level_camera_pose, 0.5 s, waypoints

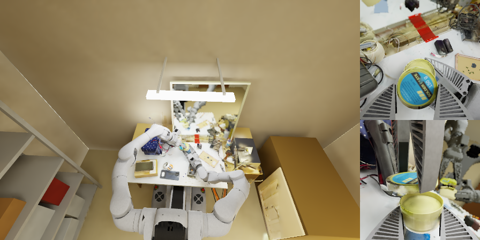R 49 1260 745, -39 24 89, 77 -44 46, 68. L 7 1201 728, 40 89 21, 82 -24 -52, 73. Camera 1313, -1 76 65, 100 1 0
R512815436461524589577456546068 L502800432540589521582476448073

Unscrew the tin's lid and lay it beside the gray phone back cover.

R512816438459524588580463547027 L495800429537591516574481435033
